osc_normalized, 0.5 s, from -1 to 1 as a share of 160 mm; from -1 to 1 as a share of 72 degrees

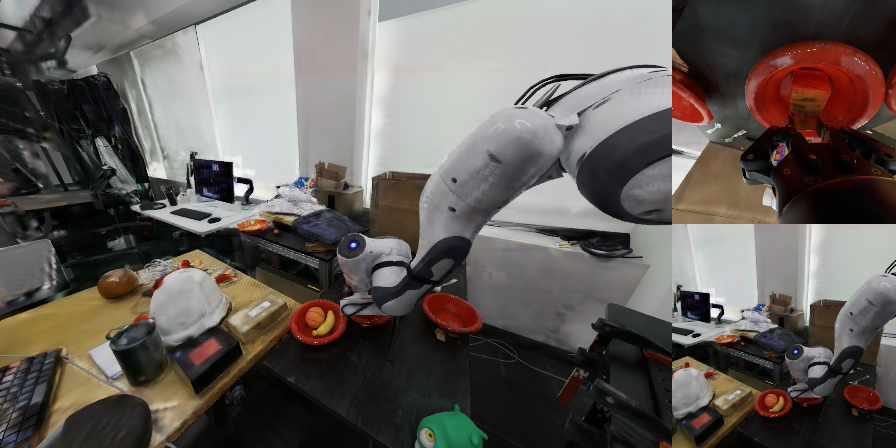R 698 44 50, 19 -47 -86, 77 61 -17, 41. Camera 324 527 565, 70 -62 -36, -66 -75 1

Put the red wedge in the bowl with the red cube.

[0.003, 0.005, -0.006, -0.001, 0.003, 0.004, -0.22]
